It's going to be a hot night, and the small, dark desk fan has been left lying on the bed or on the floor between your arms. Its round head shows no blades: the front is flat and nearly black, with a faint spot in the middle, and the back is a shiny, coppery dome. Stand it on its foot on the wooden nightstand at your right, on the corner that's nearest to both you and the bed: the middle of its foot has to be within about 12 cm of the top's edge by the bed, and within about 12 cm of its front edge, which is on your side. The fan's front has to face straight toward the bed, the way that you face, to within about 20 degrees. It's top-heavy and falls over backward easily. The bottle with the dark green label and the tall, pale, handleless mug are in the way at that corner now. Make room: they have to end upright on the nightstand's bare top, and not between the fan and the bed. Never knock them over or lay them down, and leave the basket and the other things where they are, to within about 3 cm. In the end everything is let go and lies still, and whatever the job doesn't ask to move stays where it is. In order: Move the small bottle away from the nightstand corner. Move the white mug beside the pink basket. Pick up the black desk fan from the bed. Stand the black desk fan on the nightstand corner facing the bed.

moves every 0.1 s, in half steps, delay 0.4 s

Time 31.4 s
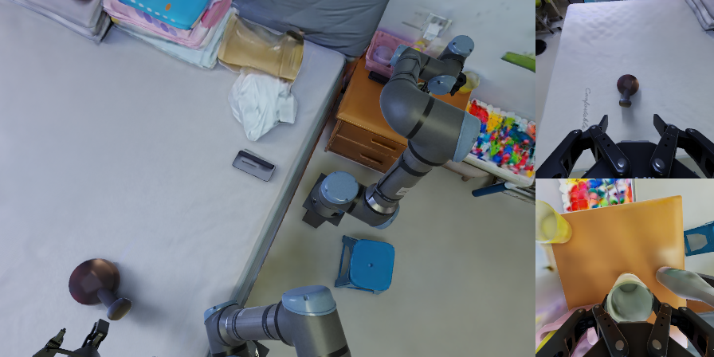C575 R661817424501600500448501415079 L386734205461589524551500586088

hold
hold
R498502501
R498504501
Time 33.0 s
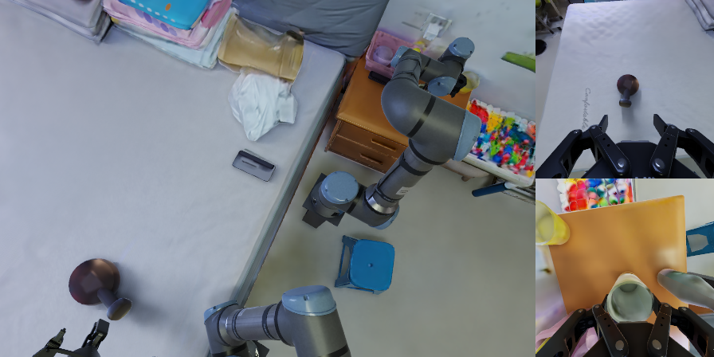C575 R661819424501600500448500415079 L386734205461589524551500586088

hold
hold
hold
hold
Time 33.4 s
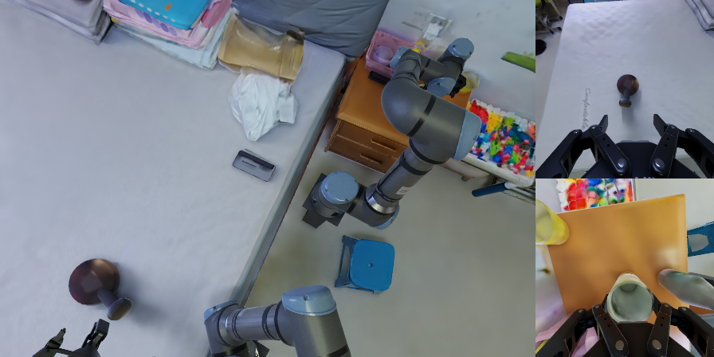C575 R661820424501600500448500415079 L386734205461589524551500586088

R500500500500500500514
R500500500500500500509
R500498500500500500509
R500498500500500500509
R500498500500500500509
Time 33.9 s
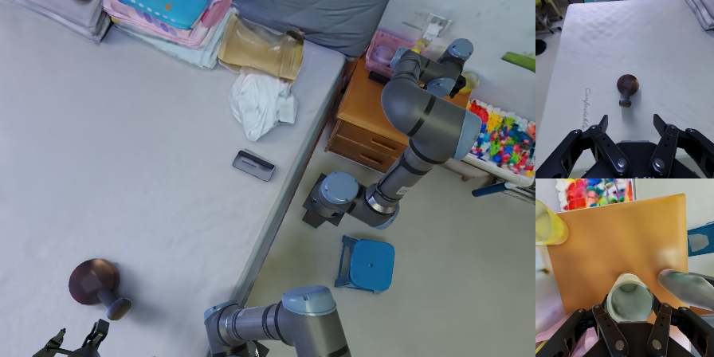C575 R661820424501600500448500415079 L386734205461589524551500586088

hold
R500454500
R500408500
R501362502
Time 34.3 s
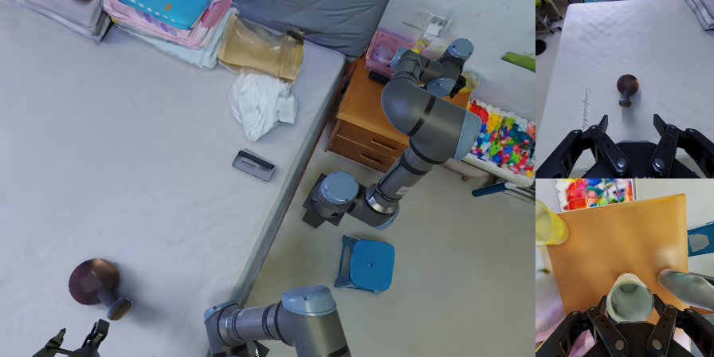C575 R661820424501600500448500415087 L386734205461589524551500586088

R501332502
R500364500
R500402500
R499442498
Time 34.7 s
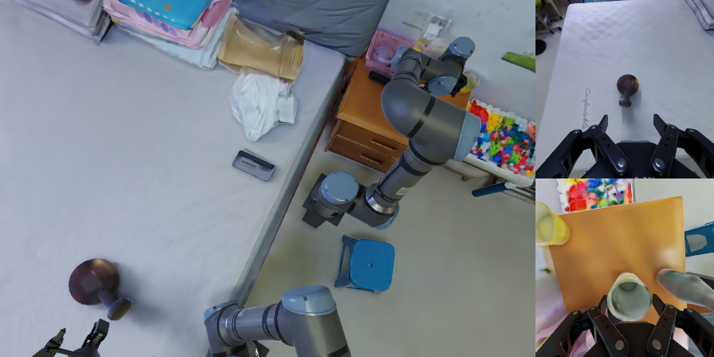C575 R661814424500600500448500415087 L386734205461589524551500586088

R500470500
R500484500
R500490500
R500494500
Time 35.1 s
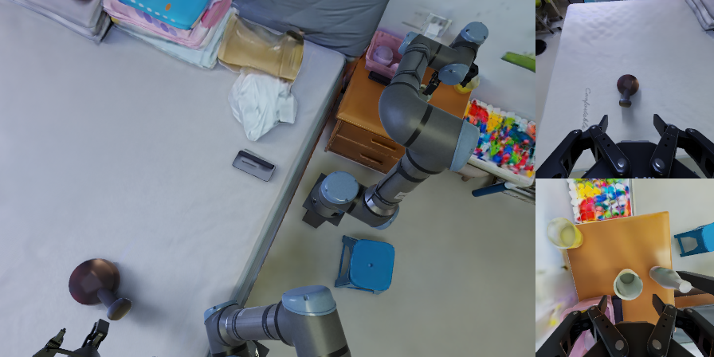C575 R661799424500600500448500415087 L386734205461589524551500586088

hold
hold
hold
hold
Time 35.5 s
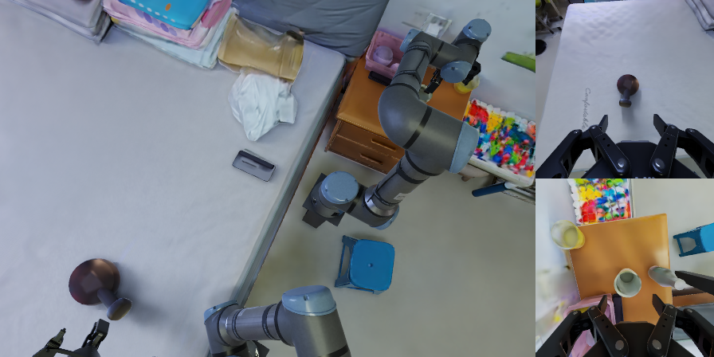C575 R661797424500600500448500415087 L386734205461589524551500586088

hold
L496504500499500498500
L483520498498500492500
L464542498495502480500
L442572499491502468500
L419606503487504457500
L403640512479506447500
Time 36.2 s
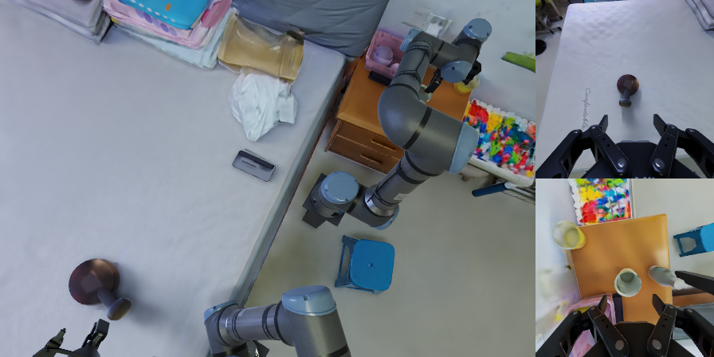C575 R661797424501600500448501415087 L385734205461589524551499586088

L392676525472508440500
L388706539464510438500
L395732553457514437500
L423684546466512453500
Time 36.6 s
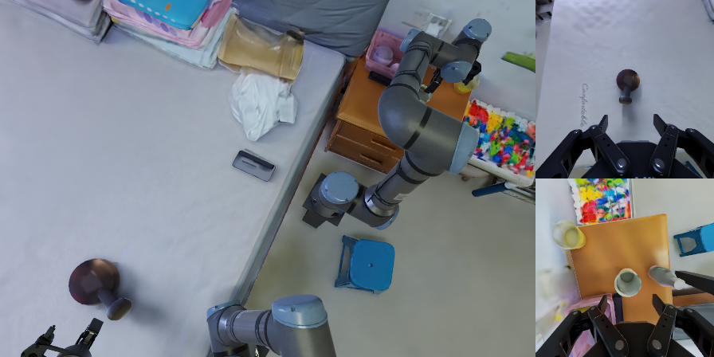C575 R661797424501600500448501415087 L378743205474594521552495586088

L432696555463514456500
L445700561461516460500
L453712566457518460500
L464708567457518465500
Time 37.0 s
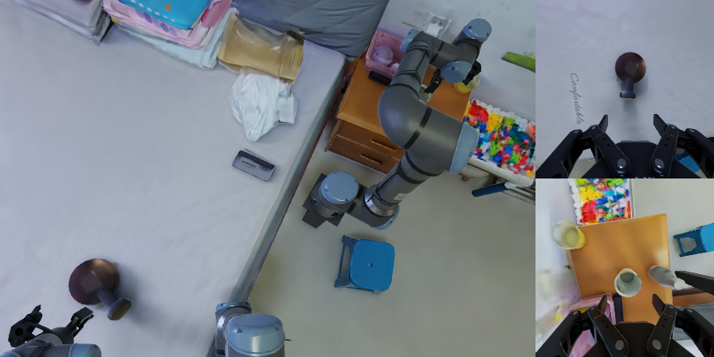C575 R661797424501600500448500415087 L365768209500600507554494584088

L476686560462518469500
L486644547469514478500
L493596532480510486500
L497556518489506493500
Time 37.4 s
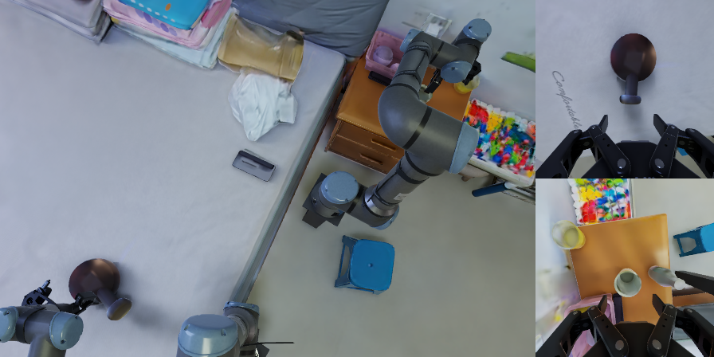C575 R661797424501600500448500415087 L359791216517598491558498581088

L499530510494502497500
L499514505
L499506503
hold
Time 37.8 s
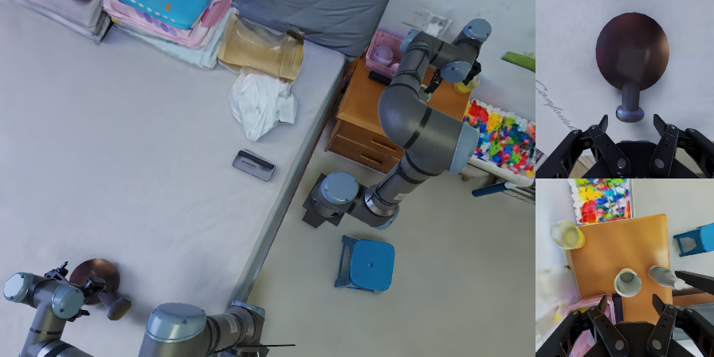C575 R661797424501600500448500415087 L357807222525594478563502578088

hold
hold
hold
hold
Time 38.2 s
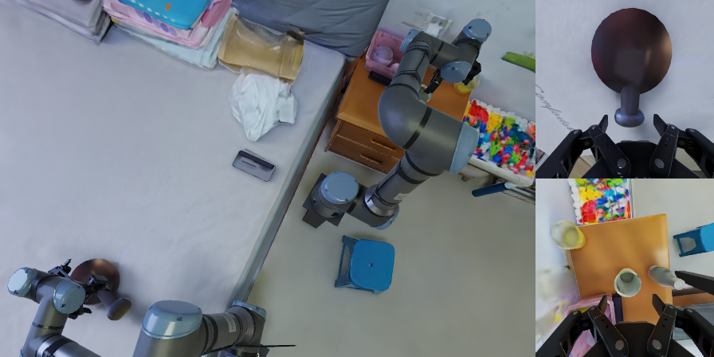C575 R661797424501600500448500415087 L357809222525594477563502578088

L502506499
L504514495
L506520494
L509526492
L511528491
L510530490
L510530490
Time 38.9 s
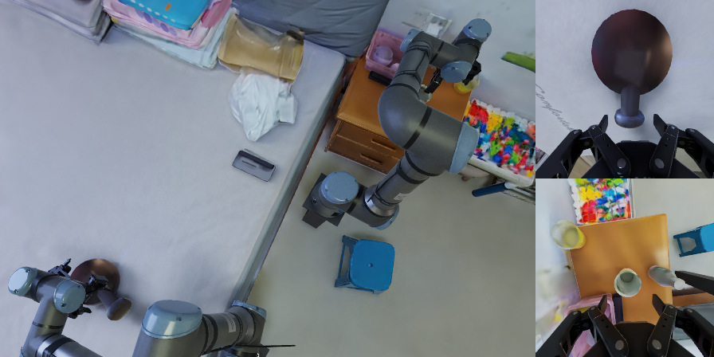C575 R661797424501600500448500415087 L357810222525594477563503578088

L510530490
L512530489
L513530490
L513530490
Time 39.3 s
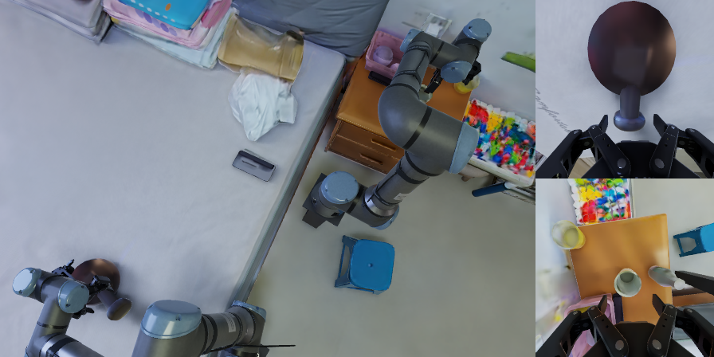C575 R661797424501600500448500415087 L358813222525594477563503578088

L513530490
L509524492
L509522492
L508520493
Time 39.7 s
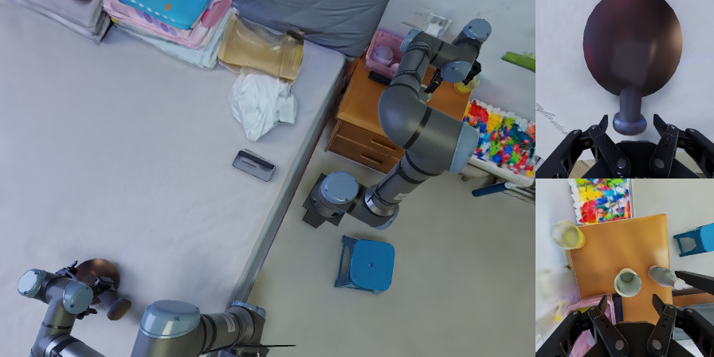C575 R661797424501600500448500415087 L359816221525594477563503578088

L507518492
L507518492500498500500
L507518492
L508518493
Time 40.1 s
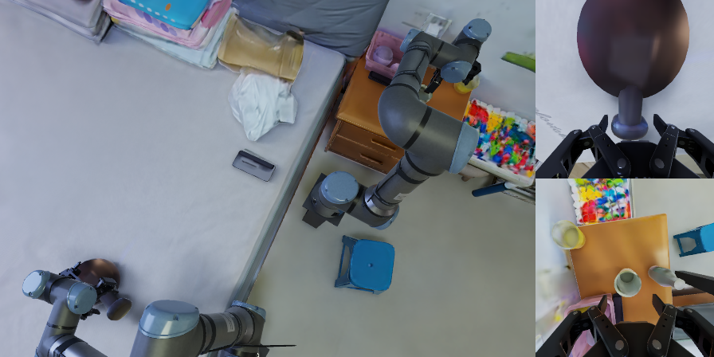C575 R661797424501600500448500415087 L360819220525594477563503578088

L508516493
L508516493
L506514494
L506514494
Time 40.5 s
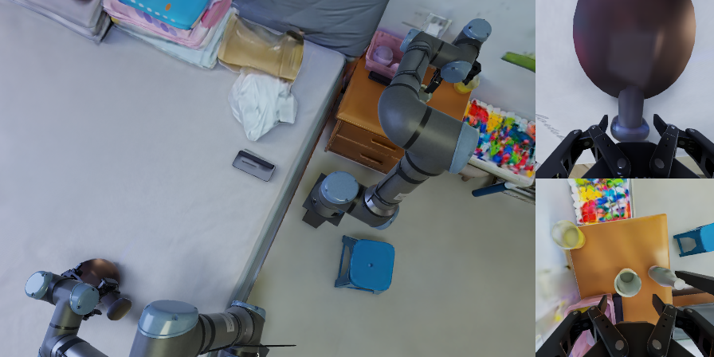C575 R661797424501600500448500415087 L361821219525594477563503578088

L506512494
L506510494
L504510495
L504508495
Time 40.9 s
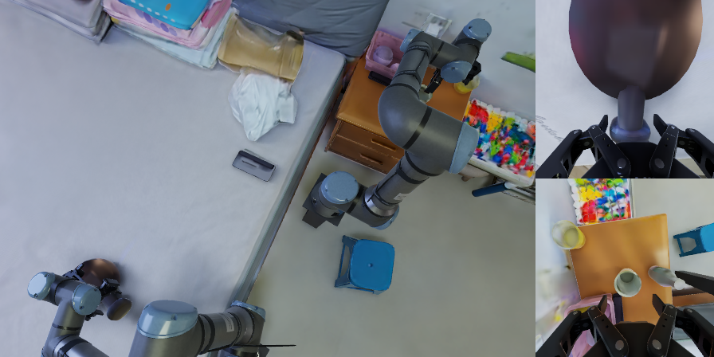C575 R661797424501600500448500415087 L361823219525594477562503578088

L504508495
L504508495
L504508495
L504510495
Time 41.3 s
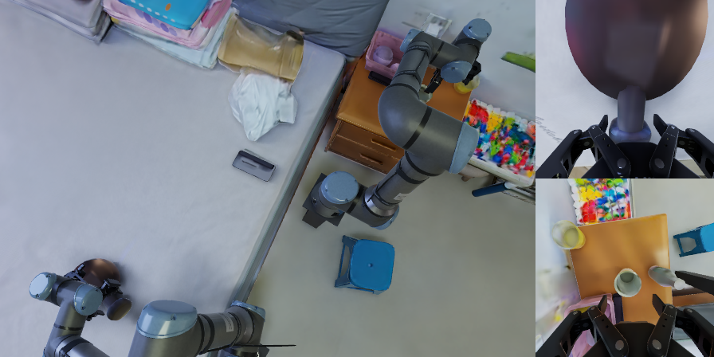C575 R661797424501600500448500415087 L362824219525594477562503578088

L504510495
L504510495
L504510495
L504508495
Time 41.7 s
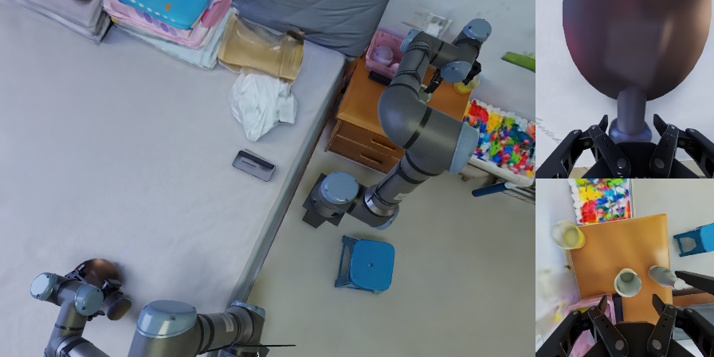C575 R661797424501600500448500415087 L362825218525594477562503578088

L504506495
L504504495
L503504498
L503502498
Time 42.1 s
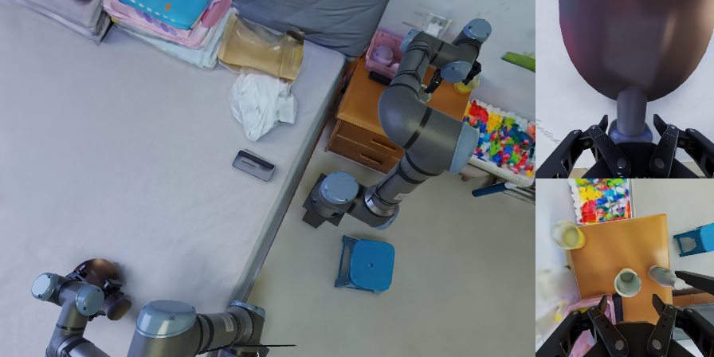C575 R661797424501600500448500415087 L362826218525594477562503578088

hold
hold
hold
hold
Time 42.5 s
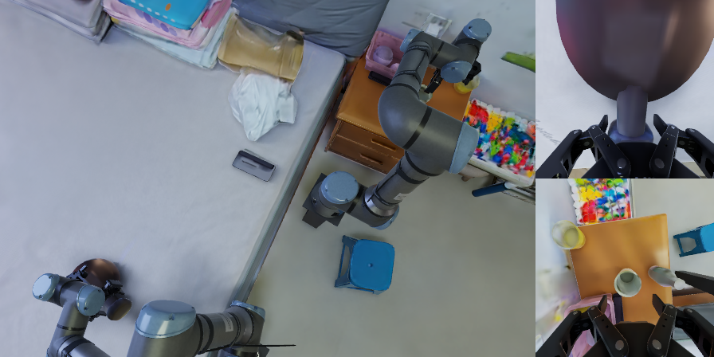C575 R661797424501600500448500415087 L363826218525594477562503578088

hold
L498498501500498500460
L498498501500498500460
L498498501500498500460
hold
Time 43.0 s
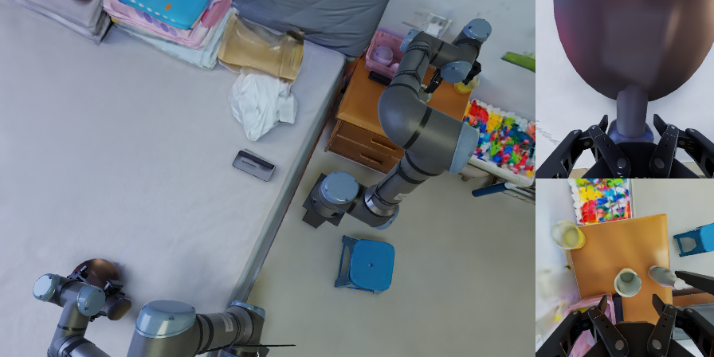C575 R661797424501600500448500415087 L363826218525594477562503578088

L498498501500500500460
L500500500500500500460
L500500500500500500460
L500500500500500500460
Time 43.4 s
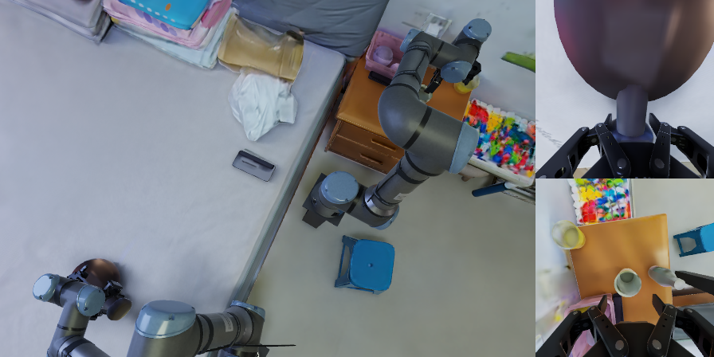C575 R661797424501600500448500415087 L363826218525594477562503579058

L502478499500500500460
L502456496
L504428495
L506404494
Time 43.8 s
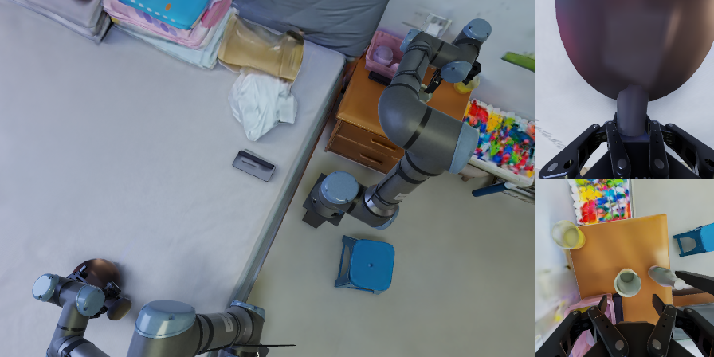C575 R661797424501600500448500415087 L363826218526594477562503579050

L509376492
L513354490
L511380491
L508412493
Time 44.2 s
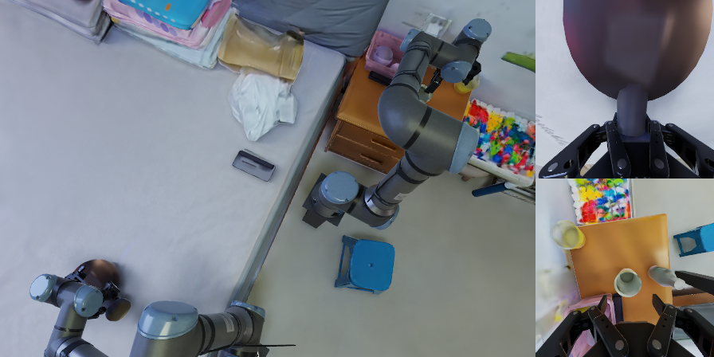C575 R661797424501600500448500415087 L363821218526594477561502579050

L504448495
L502472496
L501486497
L501492497
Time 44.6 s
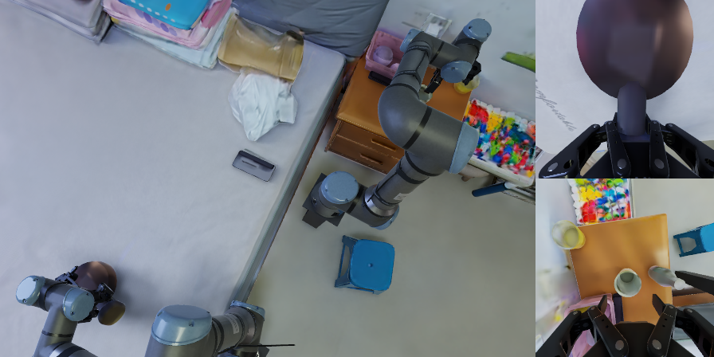C575 R661797424501600500448500415087 L364806217526594477561502579050

L499496498
hold
hold
hold
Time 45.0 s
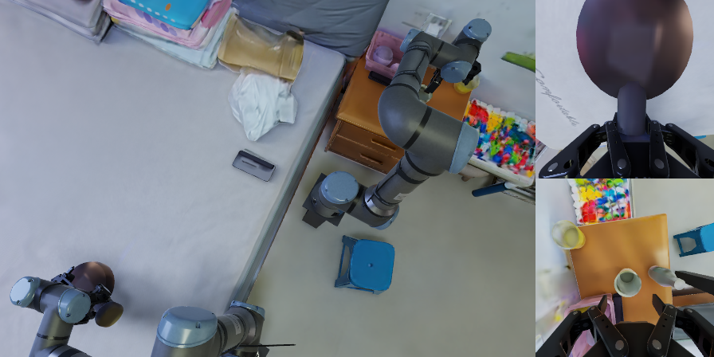C575 R661797424501600500448500415087 L365803216526594477562502579050

hold
L505502504501504497490
L516504512503512494490
L532506523507526484490
L554508538511540475490
L575510551517556465490
L594510559522568458490
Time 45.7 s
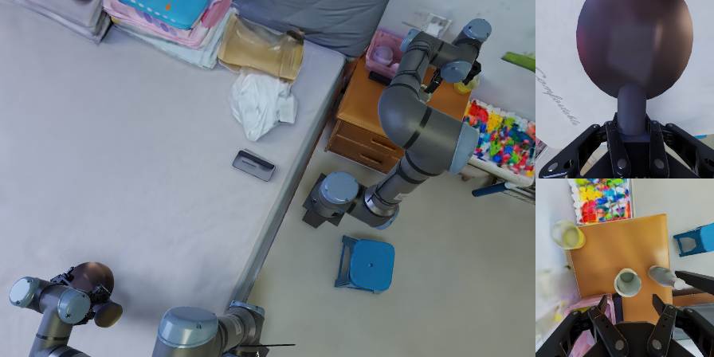C575 R661797424501600500448500415087 L365802216526594477562502578050

L609508566525578451490
L622506568529584446490
L629502569532586443490
L632498565533586442490
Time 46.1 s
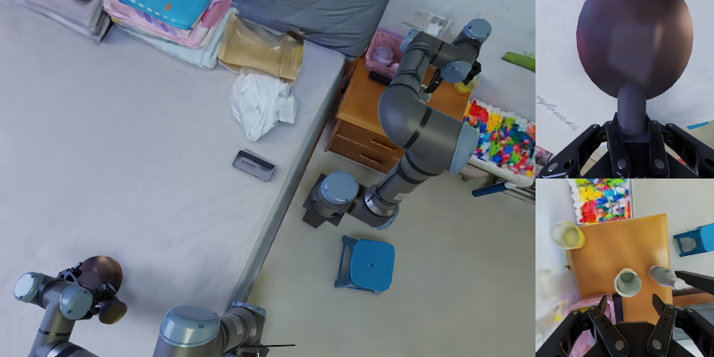C575 R661797424501600500448500415087 L371803221531592477575491566050

L630496557533582442490
L621494551531576445490
L610492543529566451490
L592492535525554458490
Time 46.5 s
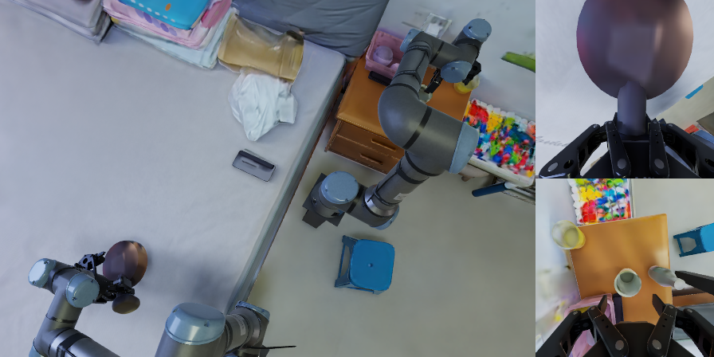C575 R661797424501600500448500415087 L385803228542587474588467534050

L568494526519540468490
L546496515513526479490
L527498510506516487490
L515500505503508494490
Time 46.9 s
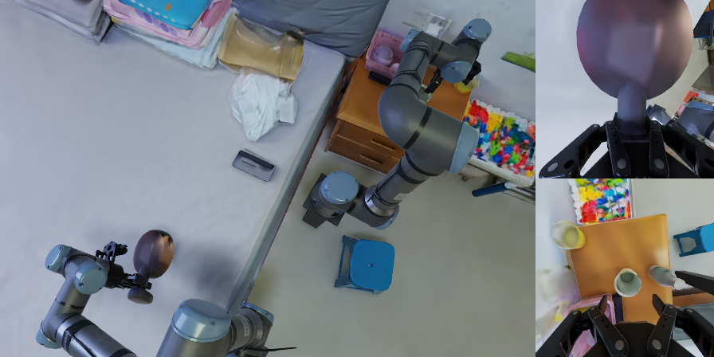C575 R661797424501600500448500415087 L399802234552580471584446502050

L509502504
L506502503
L505502501
L505502501
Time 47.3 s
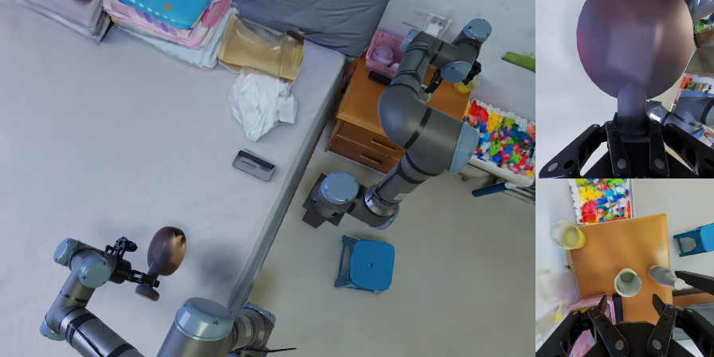C575 R661797424501600500448500415087 L404801236555577469579440490050

L503502501
hold
hold
hold
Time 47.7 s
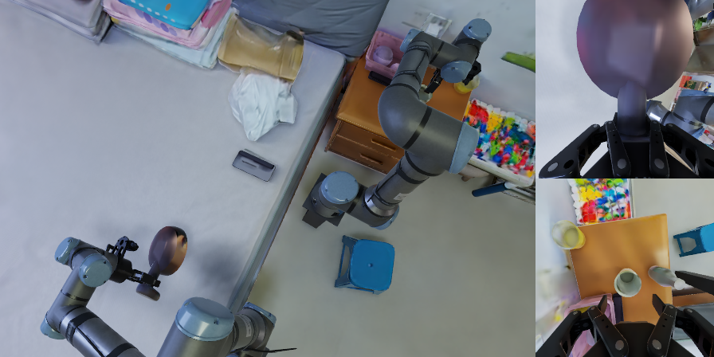C575 R661797424501600500448500415087 L404801236555577469579439489050

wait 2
L501500502502502499490
L504502507504506495490
L512502516507512489490
L519506529512522481490
L528506541517532474490
L537510553522540466490
L546512564527548459490
L555514572532554452490
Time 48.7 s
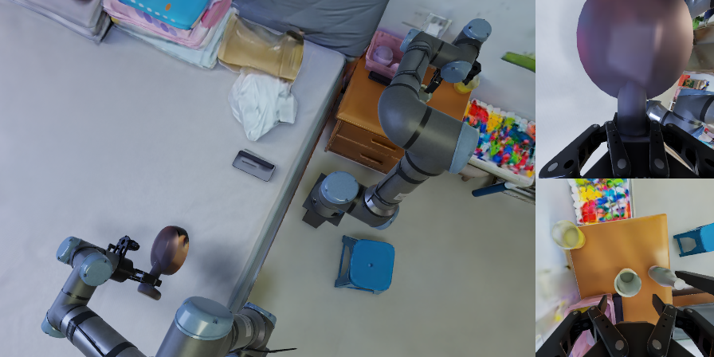C575 R661797424501600500448500415087 L406802237557576468576437486050

L565514581537558444490
L572516586540562438490
L581518589543564434490
L588518593544566429490
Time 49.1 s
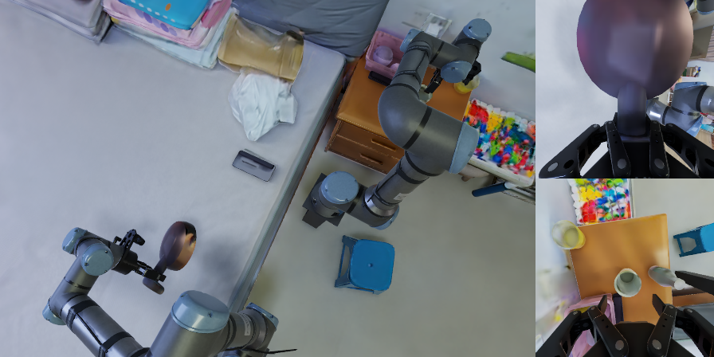C575 R661797424501600500448500415087 L410803244562570465562429467050

L595520593547564425490
L602520594548562422490
L606522592548560419490
L611522589548556419490
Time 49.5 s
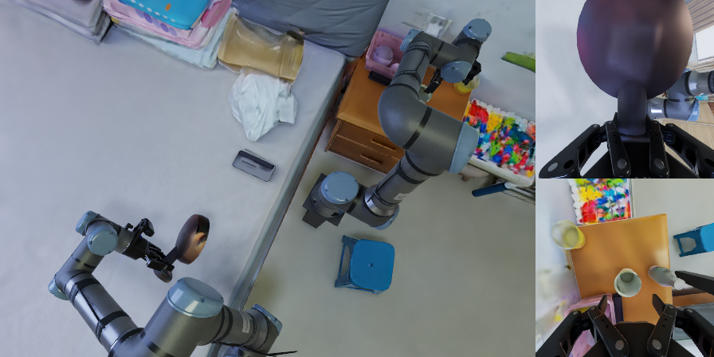C575 R661797424501600500448500415087 L419806254569559459531424442050

L612522583547552418490
L613522581546546419490
L612522574542542421490
L609522569540536424490
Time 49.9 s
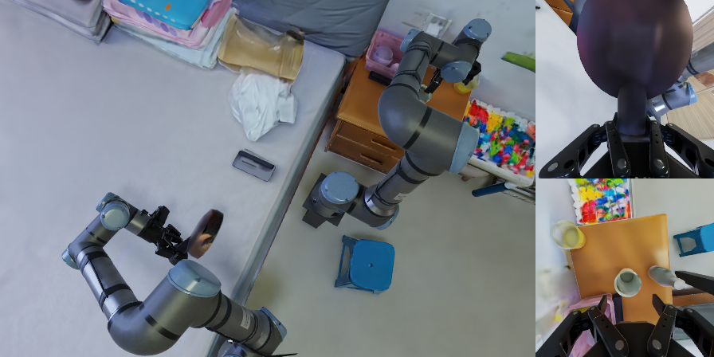C575 R661797424501600500448500415087 L431808265574545450489434425050

L605522562537532428490
L598520554533526433490
L591520547530522439490
L581518541525518447490
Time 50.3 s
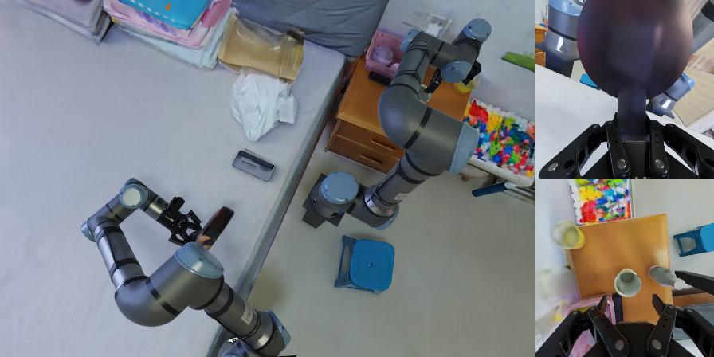C575 R661797424501600500448500415087 L445811274576529442456458421050

L570516534521514456490
L557512527517510465490
L540508518511508475490
L526504513507504484490
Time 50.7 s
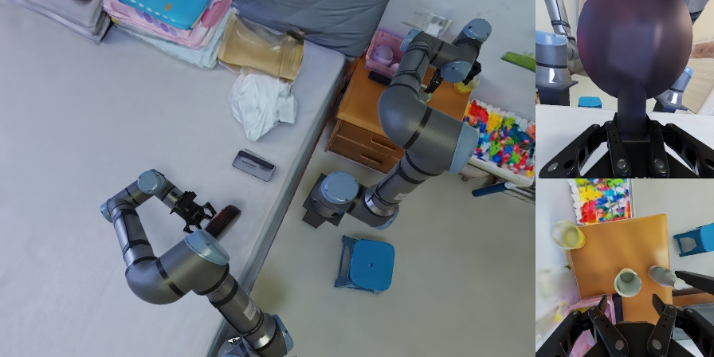C575 R661797424501600500448500415087 L456814281576516437439484422050

L516502507504502491490
L507502505
L504500502
hold
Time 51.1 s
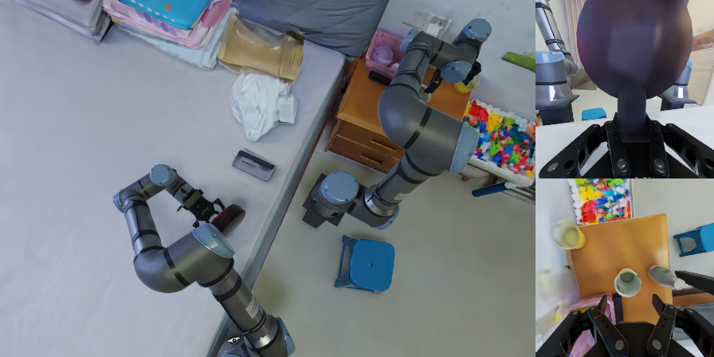C575 R661797424501600500448500415087 L463815284575510435435498424050

hold
hold
hold
hold
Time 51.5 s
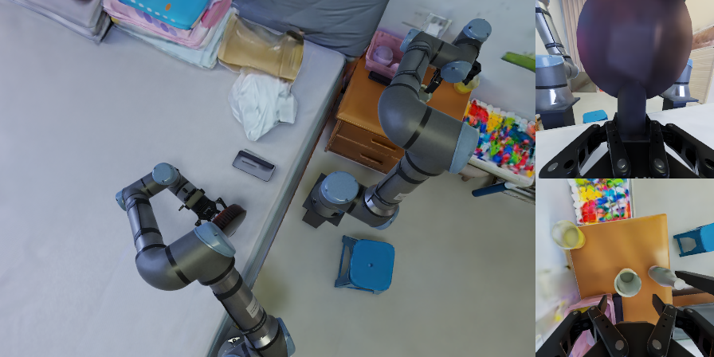C575 R661797424501600500448500415087 L464815284575509435434500424050

L499508498
L499516498
L501524497
L501528497
L499530498
L497530499
L495526503
